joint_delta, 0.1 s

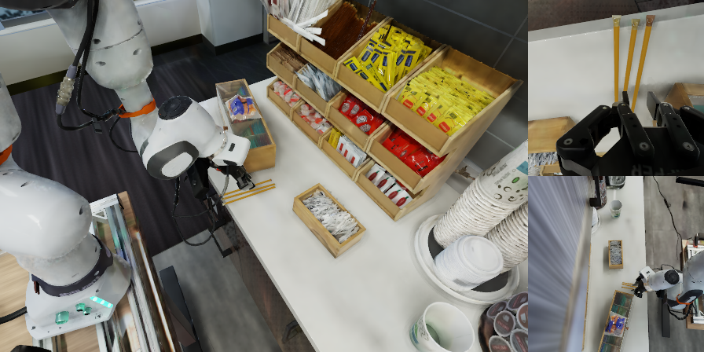R joints 43 16 -21 -163 21 202 9, 433 89 32, 41 -5 -91, 11 99 0, 30. Camera 226 -392 708, 29 55 -78, 88 -47 0

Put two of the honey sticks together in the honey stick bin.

R471527520511474516521499
